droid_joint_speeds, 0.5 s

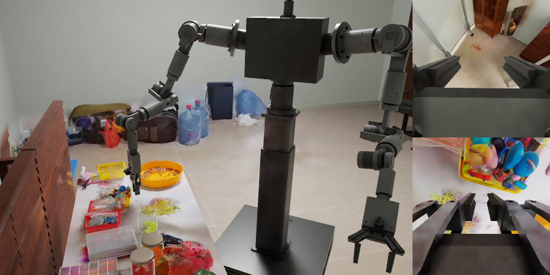R joints 88 -73 -62 -70 25 80 22, 396 -604 68, 0 0 -100, -62 -79 -1, 22. L joints 77 97 -97 -81 11 45 -16, 699 463 223, 74 -1 -67, -2 -100 0, 74. Torso joints 147. Base. Camera 1672 417 930, -84 -42 -34, -45 90 0

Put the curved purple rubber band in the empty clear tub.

[0.02, -0.04, 0.04, 0.34, -0.02, -0.31, -0.17, 0.71, 0.00, 0.00, 0.00, 0.00, 0.00, 0.00, 0.00, 0.00, 0.000, 0.000, 0.000, -0.003]
